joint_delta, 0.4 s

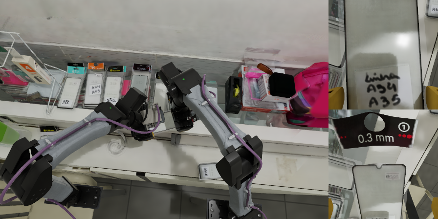R joints 37 123 118 -86 0 107, 324 -62 138, -2 -1 -100, -94 -34 2, 93. L joints -36 97 65 -34 17 33, 287 47 89, 15 -46 -87, -95 -31 1, 74. Camera 54 -26 879, 36 2 -93, 10 -99 1

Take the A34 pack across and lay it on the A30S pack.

R515511453558501511501 L500500500500500500494
